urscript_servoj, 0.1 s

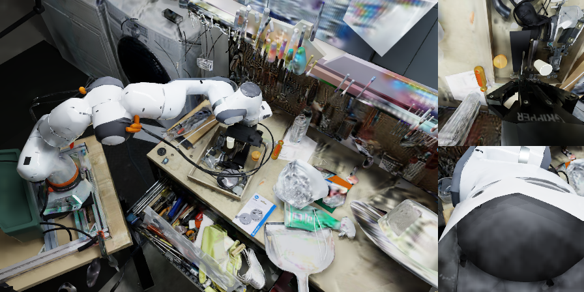R joints -28 43 22 -76 -10 122 -50, 742 -131 73, 8 9 -99, -68 74 2, 3. Camera 305 -857 1227, 22 53 -82, 92 -39 0
servoj([-0.4831, 0.7547, 0.3869, -1.3333, -0.1745, 2.1347, -0.8766])
rq_move(247)

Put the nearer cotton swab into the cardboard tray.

servoj([-0.5200, 0.6976, 0.3862, -1.4333, -0.1639, 2.1959, -0.8768])
rq_move(255)
